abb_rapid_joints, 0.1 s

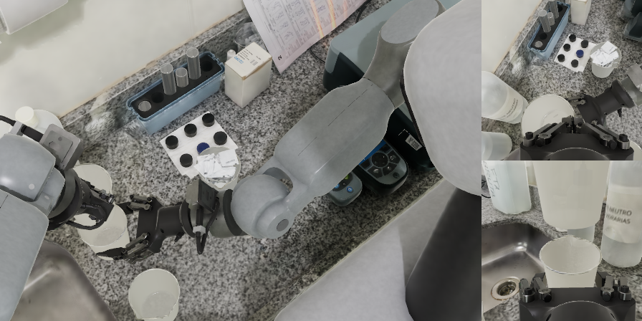R joints 7 62 -80 110 77 0 38, 448 183 46, 56 70 -44, 78 -63 0, 72. L joints 81 59 -42 -119 -98 20 25, 416 158 211, 24 -35 -91, -91 -42 -8, 4. Camera -8 238 1016, 38 -30 -87, -62 -79 0
T_ROB_R: MoveAbsJ [6.9,61.5,-79.7,110.3,76.9,-0.5,38.2], vmax, fine, tool0;
T_ROB_R: g_MoveTo 71.6;
T_ROB_L: MoveAbsJ [81.3,58.6,-41.7,-118.6,-98.1,20.2,25.3], vmax, fine, tool0;
T_ROB_L: g_MoveTo 3.7;

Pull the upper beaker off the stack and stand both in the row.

T_ROB_R: MoveAbsJ [7.6,59.0,-80.4,112.9,76.0,-0.5,37.3], vmax, fine, tool0;
T_ROB_R: g_MoveTo 60.4;
T_ROB_L: MoveAbsJ [81.1,58.7,-41.8,-119.1,-98.4,20.3,25.0], vmax, fine, tool0;
T_ROB_L: g_MoveTo 0.0;
